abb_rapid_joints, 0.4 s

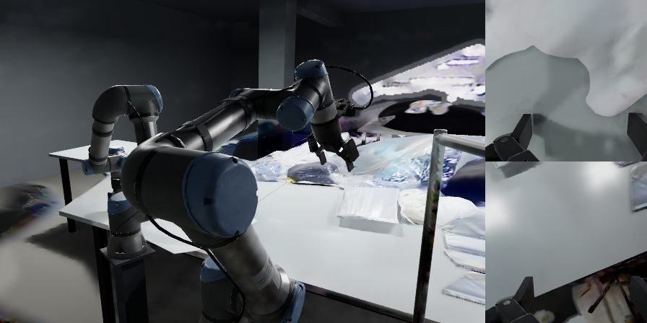R joints -73 -54 -112 -77 82 16, 373 -374 414, 48 0 -88, -3 -100 -1, 88. L joints -3 -103 -128 -39 90 150, 156 746 5, 0 0 -100, -90 -44 0, 88. Camera -476 -927 674, 64 73 -24, 75 -66 0
T_ROB_R: MoveAbsJ [-72.9,-53.9,-111.9,-76.7,81.9,15.7], vmax, fine, tool0;
T_ROB_R: g_MoveTo 87.6;
T_ROB_L: MoveAbsJ [-2.8,-102.9,-127.9,-39.2,89.5,150.3], vmax, fine, tool0;
T_ROB_L: g_MoveTo 87.6;

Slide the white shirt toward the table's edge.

T_ROB_L: MoveAbsJ [-2.9,-103.7,-128.4,-38.1,89.5,150.2], vmax, fine, tool0;
